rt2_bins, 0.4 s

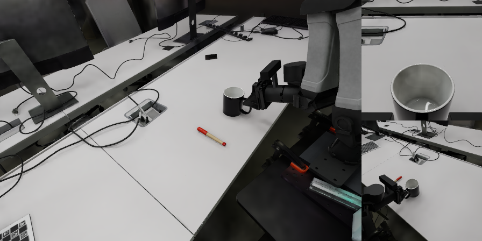R 327 -25 68, 93 20 -31, 21 -98 0, 12. Camera -26 458 527, 66 -34 -67, -57 -81 -14

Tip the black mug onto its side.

0 111 128 134 130 163 133 255
